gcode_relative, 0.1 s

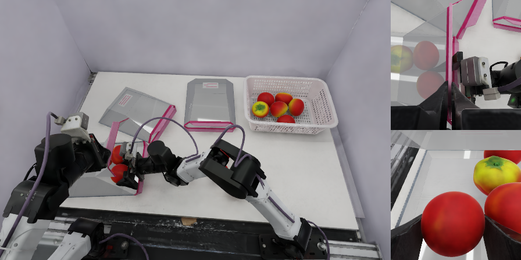R 228 263 56, -3 99 -16, 100 3 -2, 69. L 219 254 231, 86 -13 -50, 0 -97 25, 3. Camera -129 -27 838, 57 3 -82, 1 -100 -3

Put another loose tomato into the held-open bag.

T1 G91 G1 X0.1 Y2.8 Z-0.8 A0.3 B0.0 C0.0 S34.8
T2 G91 G1 X-0.2 Y-0.5 Z0.1 A0.0 B0.0 C0.0 S0.0
